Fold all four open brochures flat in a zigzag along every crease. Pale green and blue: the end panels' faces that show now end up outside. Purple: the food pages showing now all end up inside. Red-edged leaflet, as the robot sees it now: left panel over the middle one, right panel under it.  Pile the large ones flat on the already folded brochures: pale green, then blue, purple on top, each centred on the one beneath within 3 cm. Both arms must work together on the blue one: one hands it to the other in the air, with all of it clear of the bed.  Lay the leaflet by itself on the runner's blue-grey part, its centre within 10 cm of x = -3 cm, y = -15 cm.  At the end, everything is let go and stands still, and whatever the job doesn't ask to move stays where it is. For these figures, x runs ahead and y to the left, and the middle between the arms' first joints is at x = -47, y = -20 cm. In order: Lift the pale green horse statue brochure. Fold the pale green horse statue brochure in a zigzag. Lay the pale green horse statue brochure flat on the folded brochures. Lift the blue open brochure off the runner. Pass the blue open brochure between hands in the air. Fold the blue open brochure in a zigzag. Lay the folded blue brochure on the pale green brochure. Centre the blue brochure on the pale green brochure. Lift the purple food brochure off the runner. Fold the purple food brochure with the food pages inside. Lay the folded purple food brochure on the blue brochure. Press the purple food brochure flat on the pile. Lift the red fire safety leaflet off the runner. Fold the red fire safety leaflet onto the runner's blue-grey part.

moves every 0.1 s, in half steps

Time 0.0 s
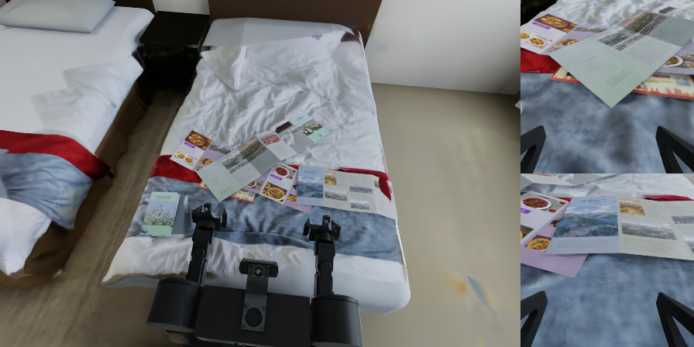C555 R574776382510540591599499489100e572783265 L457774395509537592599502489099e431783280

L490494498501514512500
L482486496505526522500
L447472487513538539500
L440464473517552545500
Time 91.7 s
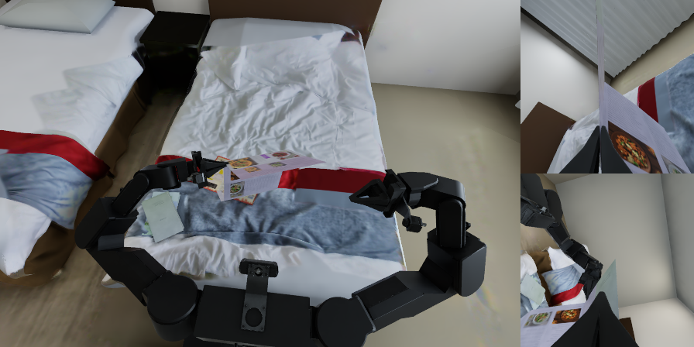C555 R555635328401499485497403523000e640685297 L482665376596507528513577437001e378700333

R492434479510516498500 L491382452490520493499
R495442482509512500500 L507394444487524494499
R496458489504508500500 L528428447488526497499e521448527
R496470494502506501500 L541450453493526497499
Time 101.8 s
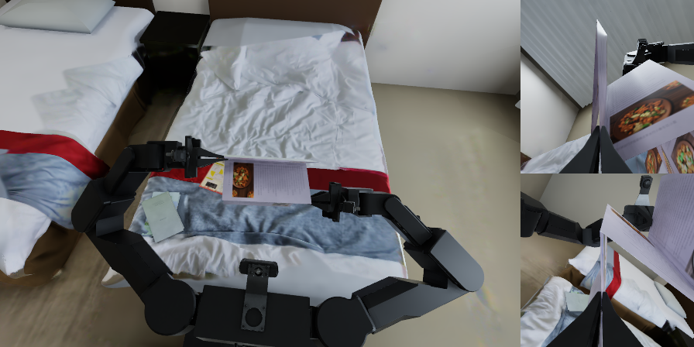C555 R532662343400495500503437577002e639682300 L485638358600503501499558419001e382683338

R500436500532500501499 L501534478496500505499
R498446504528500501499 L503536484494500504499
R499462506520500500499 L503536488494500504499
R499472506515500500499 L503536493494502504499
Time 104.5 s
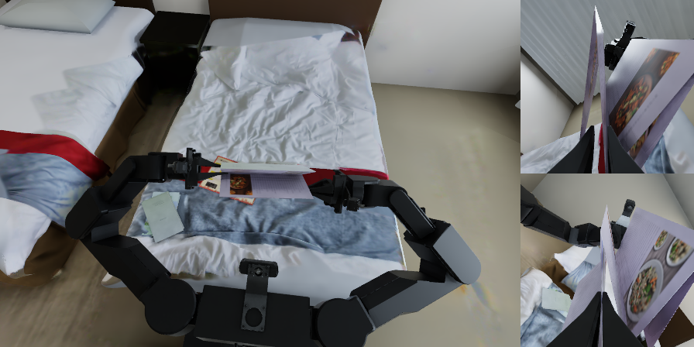C555 R531652344400495499503423564002e637679304 L485645355600505501498555417011e379685334

R505500498 L497496501
R504500500 L497494503
R504500500 L497494501
R504500500 L480494500
R504500500 L462494501
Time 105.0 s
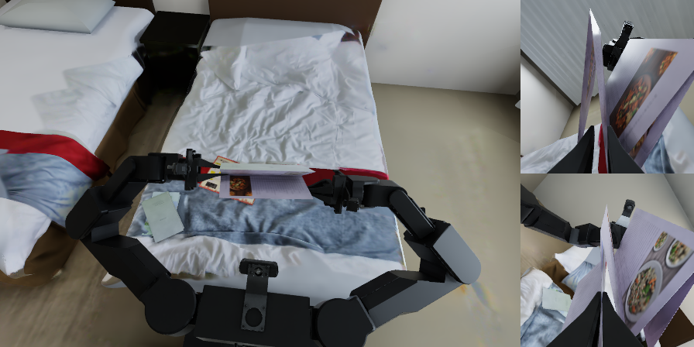C555 R531652344400495499503423563002e637679304 L485645353600506499496556418011e378686333

R504500502 L433502507
L409506516496494498500
L429552532492492499521
L456594540494494499521
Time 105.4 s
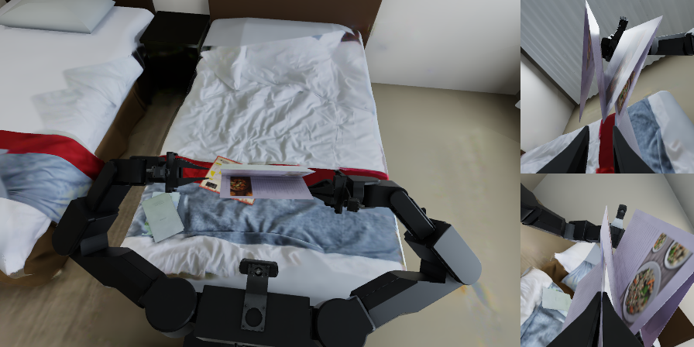C555 R531652344400495499503423563002e637679303 L472652356600505500497556417025e372690323

L477630536489498504530
L482626529489498504520
L481624522491498505528
L483624523492500503519
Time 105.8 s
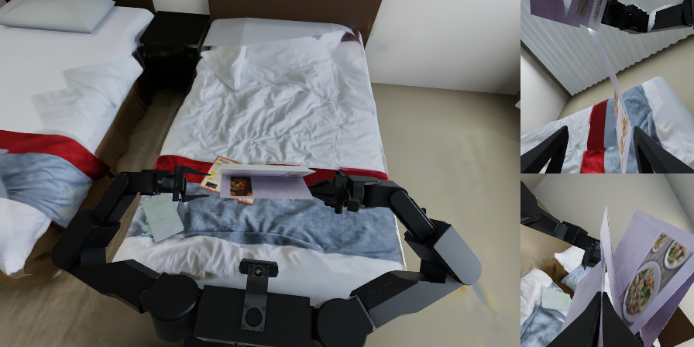C555 R531652344400495499503423563002e637679303 L469679363600508501497552415062e369699317

L484614521492500503525
L485604524492498503517
L487574518495498502515
L487550518494498499508e499510493
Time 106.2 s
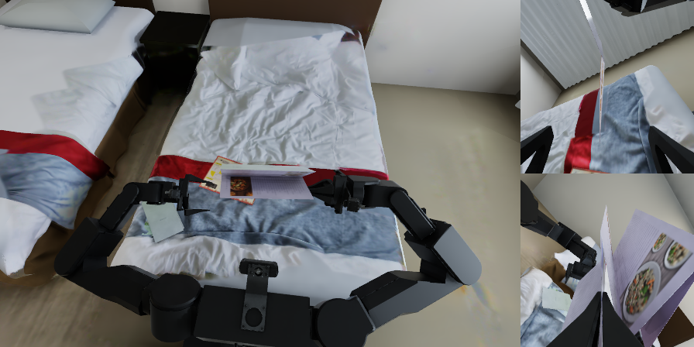C555 R531652344400495499503423563002e637679303 L467698366599511500495549413087e369706314

L492520514
L494508508
L495504506
L495502506
L495502506
L495504506
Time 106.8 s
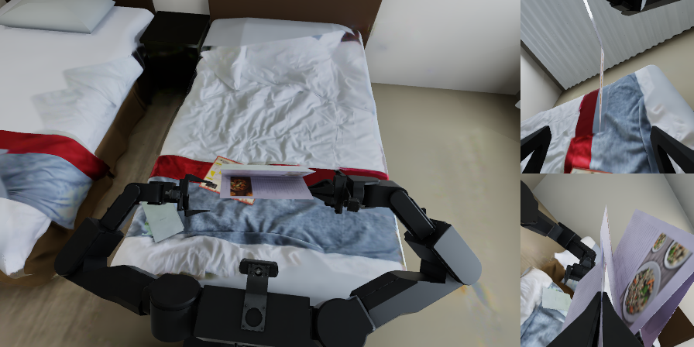C555 R531652344400495499503423563002e637679303 L467700367599510500495549413089e369706314

L496502505
hold
hold
hold
hold
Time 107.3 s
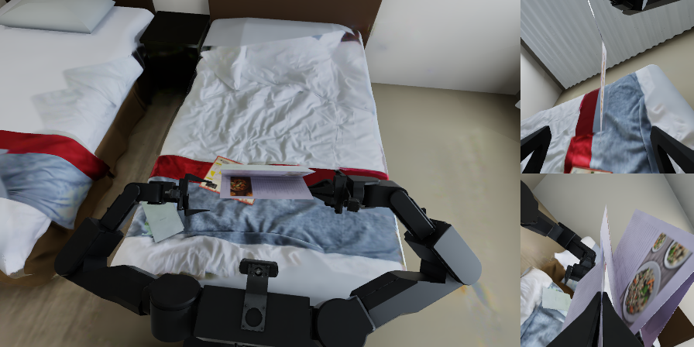C555 R531652344400495499503423563002e637679303 L466700367599510501495548413089e369706315

L512502499503498499486
L522502499505498498486
L537504490510500498472
L551500483512502497480
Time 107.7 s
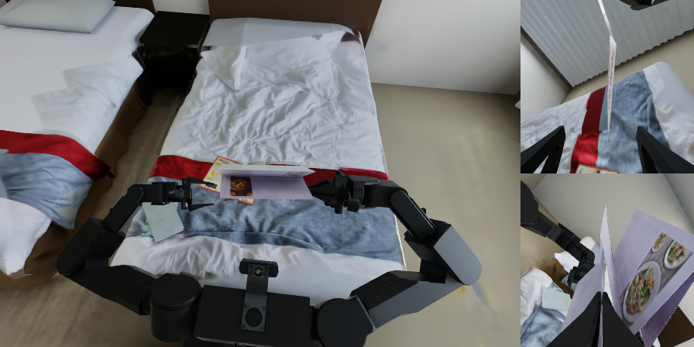C555 R531652344400495499503423563002e637679303 L470701370599509506500551414058e370708316

L555500479507506499471
L556498483505506498482
L545494487503504497482
L535492485504506500492
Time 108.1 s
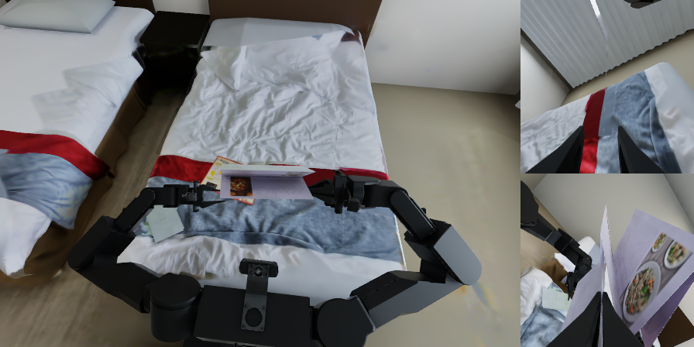C555 R531652344400495499503423563002e637679303 L478704369599509506500551414027e372712321

L519488487504506500470
L512484488505504498475
L507486490505504498489
L508486488
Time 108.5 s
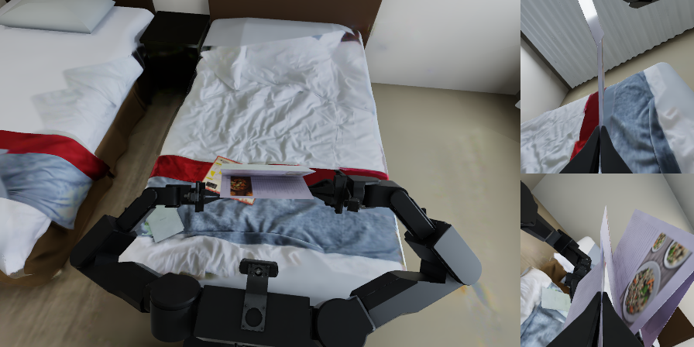C555 R531652344400495499504423563002e637680303 L479704369599509505500552414001e373713322

L507486490
L507486490
R500506504506500501499 L508488488513504499499
R500514511513500499499 L507492485522504499499
R498548525520502500499 L507512485533504499499
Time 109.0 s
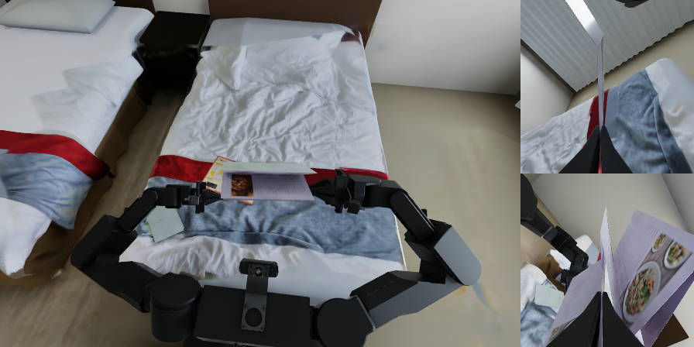C555 R532653345400495500505417555002e637681303 L480703368599509505498563423001e373714322

R495580540524502500499 L506534487541504501499
R494600539520498500499 L505554494533504499499
R492598532522498501499 L505554498529504500499
R491600529519498502499 L504556502526502501499
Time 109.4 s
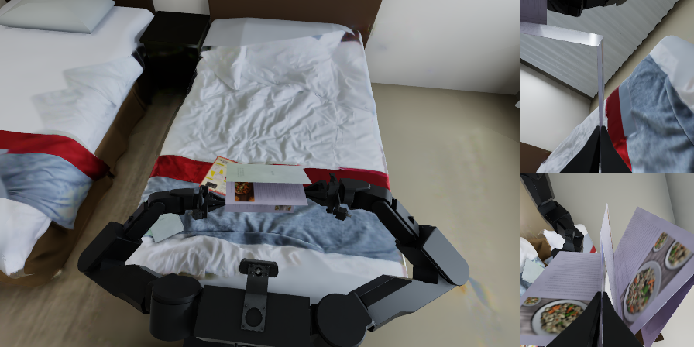C555 R533673355400495501505408538002e637692305 L481712368600509504495583444001e375722320

R491602529516498503499 L504558502524502500499
R491602531514498502499 L504558502522502501499
R492602532514498502499 L505556502522502501499
R492604533514498502499 L505550502523502502499
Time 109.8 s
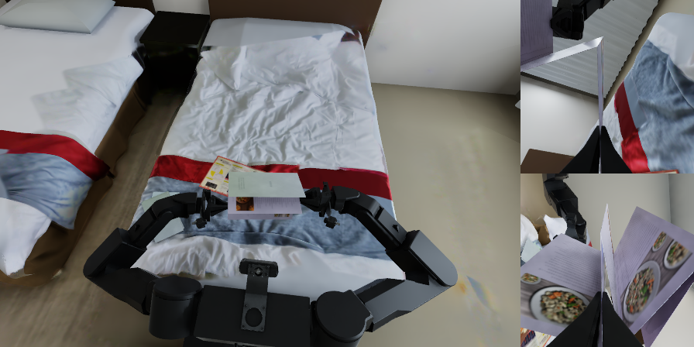C555 R532693360400494500506403522002e636703307 L482721369600508505494593463001e377729318

R491610535512500503499 L506550501523504502499e506520492
R491610535514500504499 L506542501526504501499
R492610533514500504499 L505542502523502502499
R491594531514500504499 L506528501522502501499
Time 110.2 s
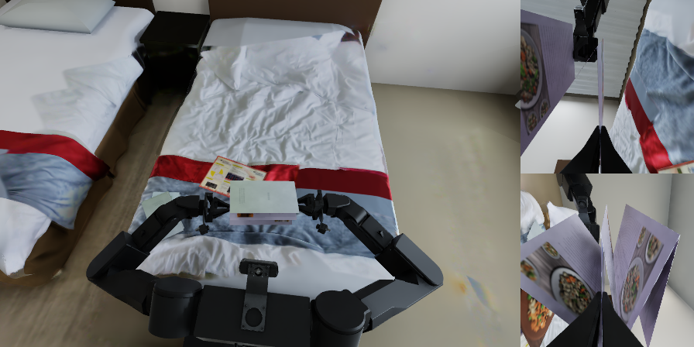C555 R532713366400493500507401507002e633714309 L483726370600508504493599487001e378732317

R490582526514502502499 L504516500521502503499
R489554519512502503499 L503506499516502503499
R490538513505500502499 L501504498510500502499
R492520507 L501504498
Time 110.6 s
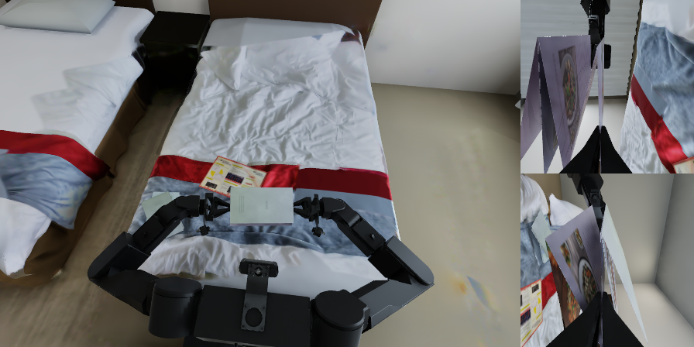C555 R532722369400492500508400499002e631721310 L484726370600508504492600499001e378733317

R493512506 L502506496
R494508504 L502506496
R494508504 L502506496
R494508504 L502506496
R494508504 L502506496
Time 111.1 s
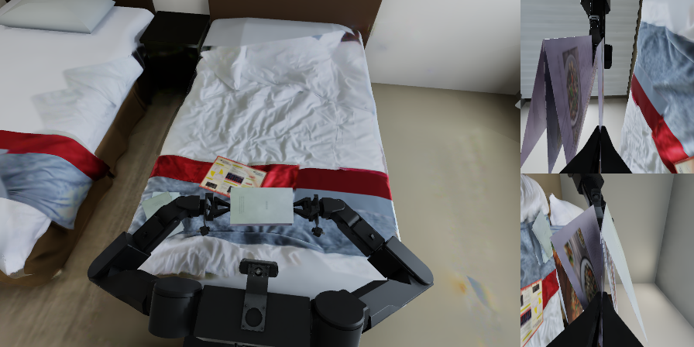C555 R532723369400492500508400499002e631721310 L484726370600508505492600499001e378733317

R494506504 L502506496
R495502502 L502504496
R494500499 L502502496
R495498498 L502502496
R495498498 L502502496
R495498498 L502502496
R495498498 L502502496
R495498498 L502502496
R495498498 L502502496
R495498498 L502502496
R495498498 L502502496
R495498498500498500514 L502502496
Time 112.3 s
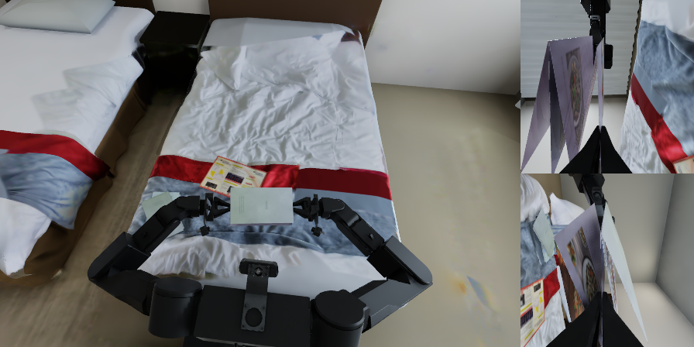C555 R531723370400492501508400499003e630722311 L484726370600509505491600499001e378733317

R495498498500498500513 L502502496
R496496498502500501510
R505498498 L497498507
R507500499 L496498509
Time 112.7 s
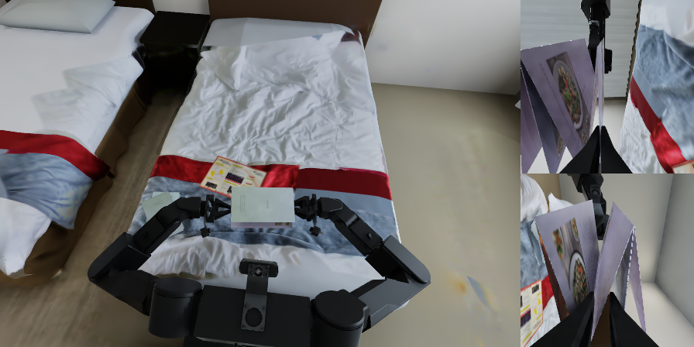C555 R530723370400491500509400499014e630722311 L484727369600509503491600499001e378733317

R506500501 L497498507
R524502500 L497498507
R541502501 L498498505
R571506503487506499505 L498498504
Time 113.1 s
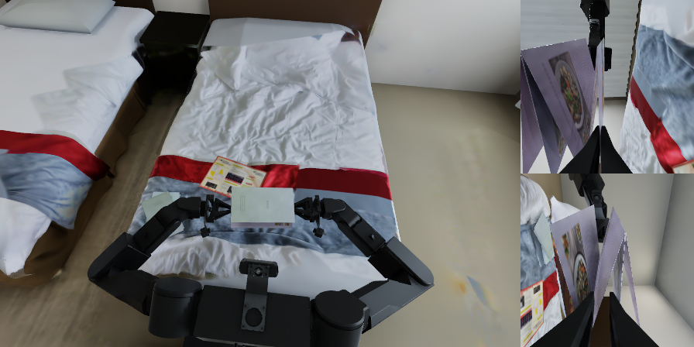C555 R534723368400491498509400500015e632720308 L484726369600509503491600499001e378733316

R592506510478510499505 L498498504
R590504514462518496513 L480506504502484501499
R574500516446524498511 L463514503502470501499
R553494504447520500516 L443530485498460505499
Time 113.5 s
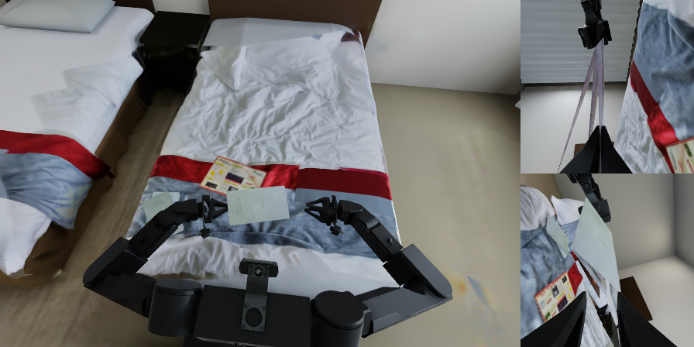C555 R550726371401494513510406532030e638713299 L479729372597508521492600498001e375732310

R544488500448520503511 L436530480498452505499
R535482496454516506514 L436528476498452505499
R531482494458514505509 L439528475498454505499
R522486499470512504508 L441526476496454505499
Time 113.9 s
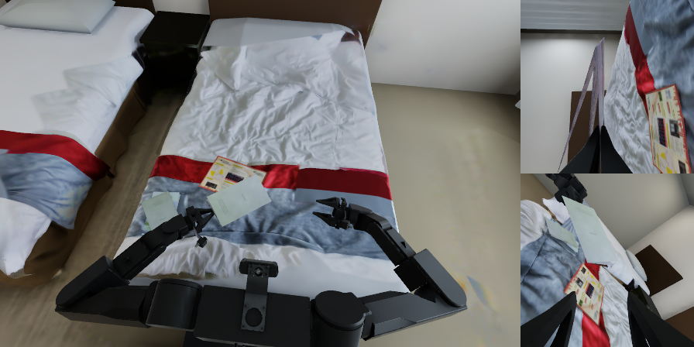C555 R557725371404498527518424562047e640707293 L464735372581512558491599492001e368723293

R514486498483508503500 L443530477495452506499
R506488496492502503500 L444528477496452505499
R502490495 L444526477497454503499
R501490498 L445524482497452503499e496486465
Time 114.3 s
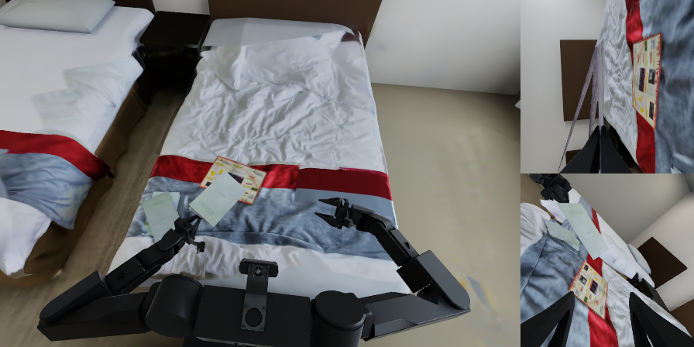C555 R559725371404499529521428566049e641706291 L449742370550516585492599486001e365719283

R501490498 L444524484496452500499e501504468
R501490498 L449526482496454500499
R499492497 L444526484495450498499
R499494497 L447524485495450498499
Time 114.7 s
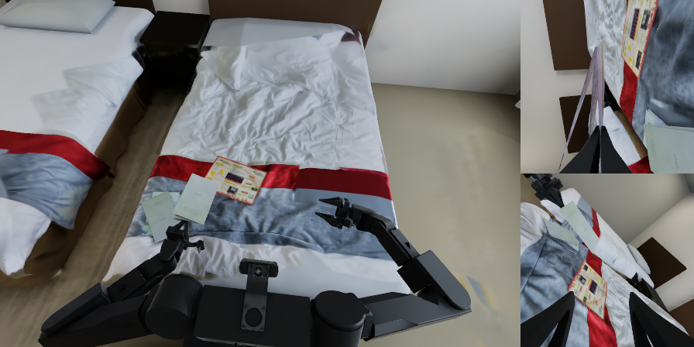C555 R559724371404499529520427566049e641705291 L435749369513520597496598480001e368724276

R498496499 L445524486496450498499
L448524488497452497499
L445526491497450497499
L447522496499452497499
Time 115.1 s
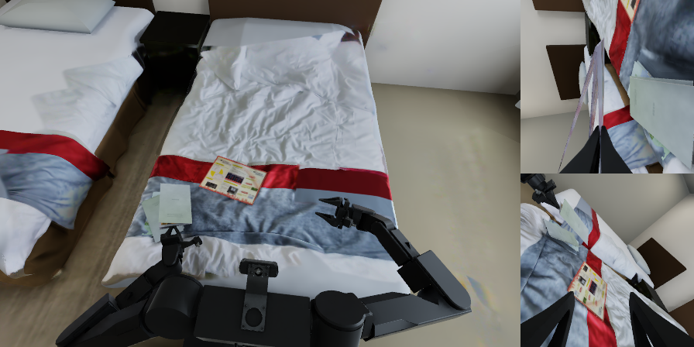C555 R559723371404499529521427566049e641705291 L421755365475524594505597477001e373736270

L447522500499454497499e530554500
L458520501498464499499e521538507
L470514504500474500499
L487506505501488498499
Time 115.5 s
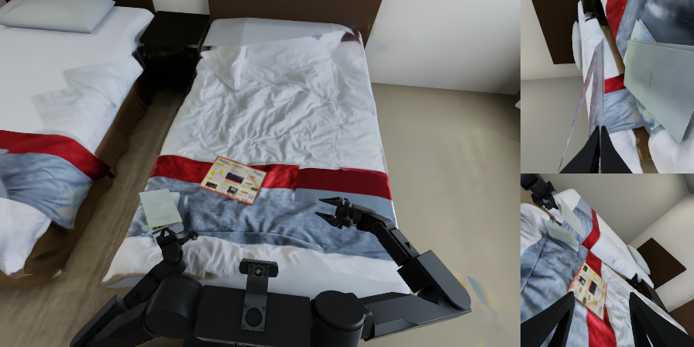C555 R559723371404499529521427565049e641705291 L413758364453525585512597478001e378743269

L499502506
L502496505
L502496505
L502496505
L502496505
L502496505
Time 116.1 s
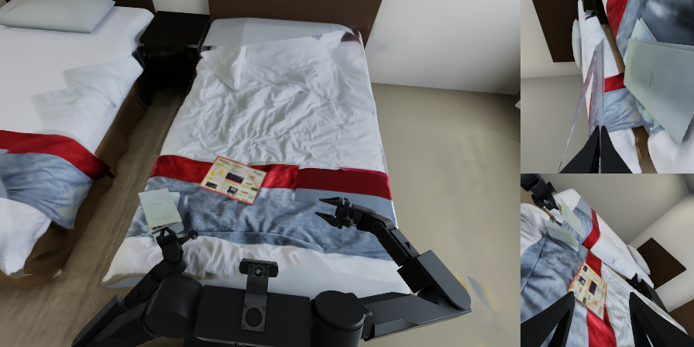C555 R559723371404499529521427565049e641705291 L413758365453524585512597479001e378744269

hold
hold
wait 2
L492526512495500498499
L486552522491500496499
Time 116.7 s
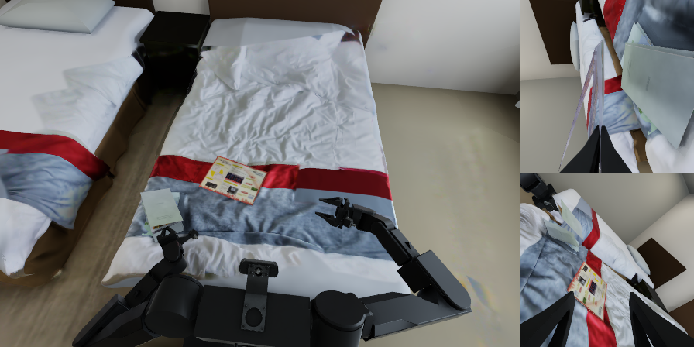C555 R559723371404499529521427565049e641705291 L413761367455527585513596477001e378745270

L474566528488496497499
L475570526487494494499
L486556511482496492514
L498546495473498486506
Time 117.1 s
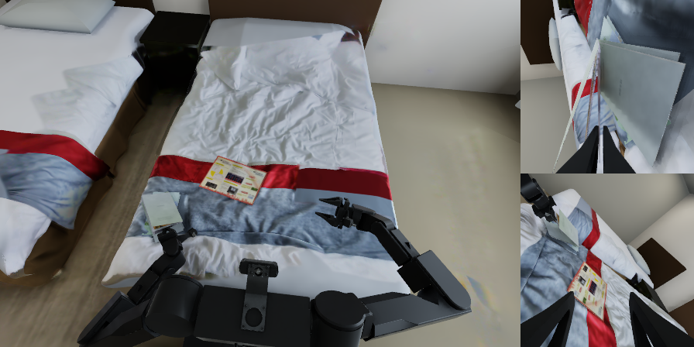C555 R559723371404499529521427565049e641705291 L410774370456541580520591464006e379747273

L502528490473500486500
L498514495475500487500
L496506498477498488506
L498510499477498488506
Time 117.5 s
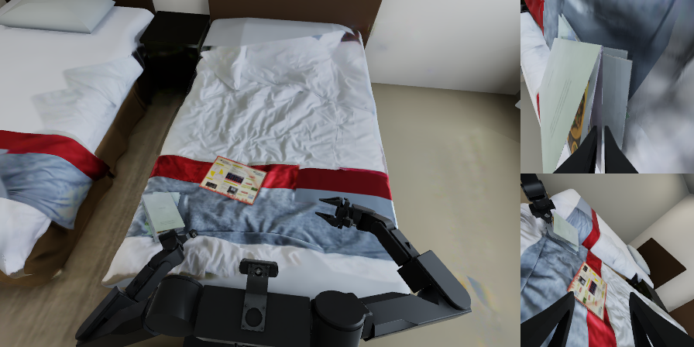C555 R559723371404499529521427565049e641705291 L412781367462563568531578445008e378745275

L497510501479500488506
L488508501482498492500
L488506503487498494500
L490504502493498497500
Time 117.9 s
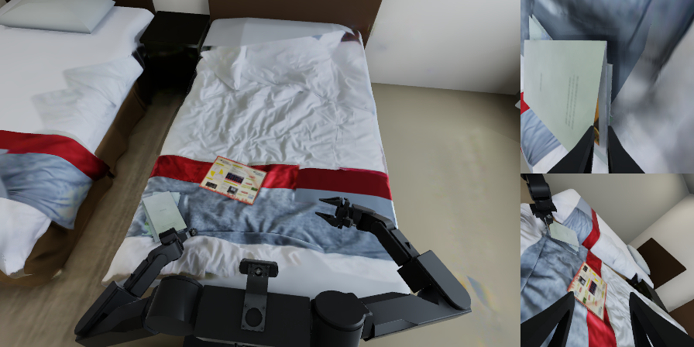C555 R559723371404499529521427565049e641705291 L413784366468574559536567435012e377744278

L490500502496498500507
L492496503499500502507
L494494504
L493496501
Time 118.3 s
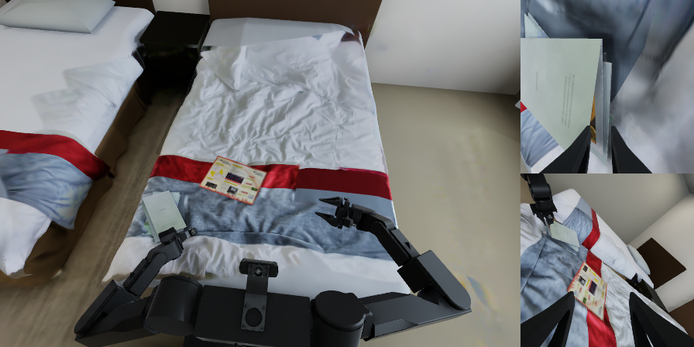C555 R559723371404499529521427565049e641705291 L412784366468575558537566434018e376743279

L493496501
L493496501
L500486491
L508478482
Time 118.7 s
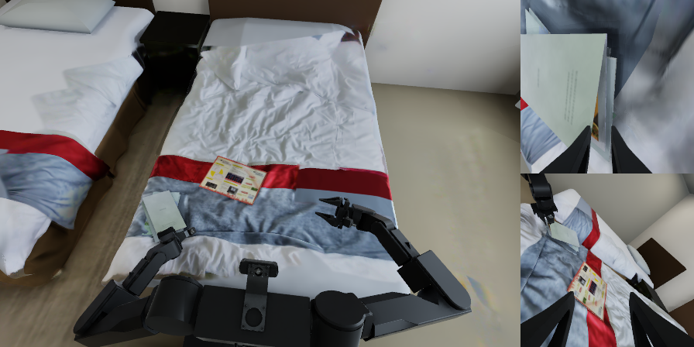C555 R559723371404499529521427565049e641705291 L411783366466575557537566435018e376743279

L516462479504502502500
L521456472504502500500
L516438479511502505500
L511420490519504511500
